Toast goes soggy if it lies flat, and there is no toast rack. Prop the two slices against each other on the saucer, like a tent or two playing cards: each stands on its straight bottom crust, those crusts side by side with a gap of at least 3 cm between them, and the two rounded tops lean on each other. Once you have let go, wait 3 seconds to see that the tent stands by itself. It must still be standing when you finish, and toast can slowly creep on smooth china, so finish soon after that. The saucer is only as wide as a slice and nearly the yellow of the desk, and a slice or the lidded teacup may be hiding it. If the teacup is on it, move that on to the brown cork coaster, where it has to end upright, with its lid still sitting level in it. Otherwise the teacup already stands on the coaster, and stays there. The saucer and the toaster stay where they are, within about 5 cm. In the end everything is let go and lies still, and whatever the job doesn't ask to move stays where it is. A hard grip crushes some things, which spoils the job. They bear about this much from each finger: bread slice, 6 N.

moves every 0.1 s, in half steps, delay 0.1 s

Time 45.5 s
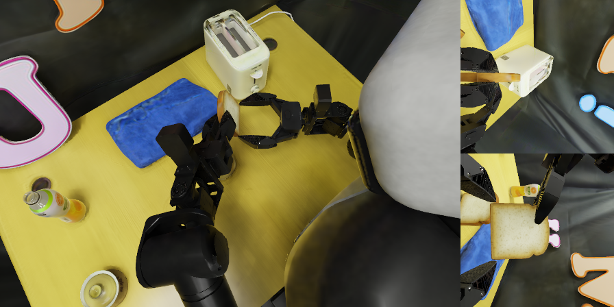C569 R502660336400506505505499600092e631630284 L497645333520533592590457496010e508637198

hold
hold
hold
hold
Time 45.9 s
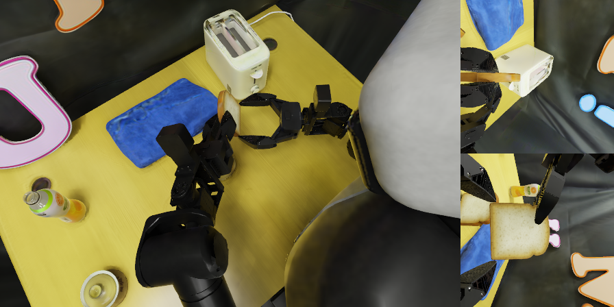C569 R501660336400506505505499600092e631630283 L498645333520533592590457496010e507637197

hold
R520498499 L488508486502504504500
R540496499 L475518473503506509500
R563498500 L474548436502514521500
R575498504 L488566409505522528500e438446376
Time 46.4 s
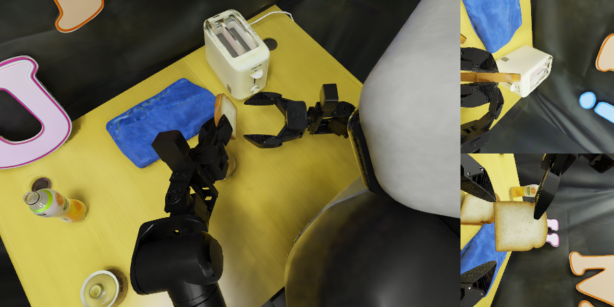C569 R506659336400505505505499600092e635628283 L495646330522531593592461491010e503634191

R587490526 L496586390502526533500e444430371
R593484545 L498590384502526533500
R592478554e535472502 L498582387503526531500
R587482551e528476498 L496582390503524531500
